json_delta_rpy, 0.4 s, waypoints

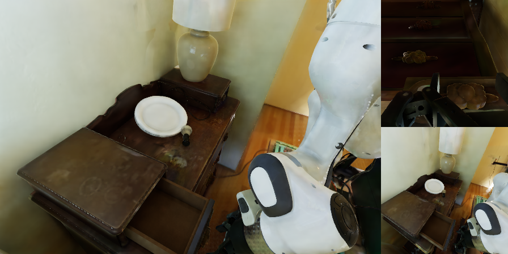R 199 337 42, 43 0 -90, 0 100 0, 73. Camera 225 557 604, 28 -71 -64, -89 -44 9

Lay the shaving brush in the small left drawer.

{"arm": {"position": {"x": 4.7, "y": -21.5, "z": 61.5}, "rotation": {"roll": 0.5, "pitch": -1.8, "yaw": -9.0}}}
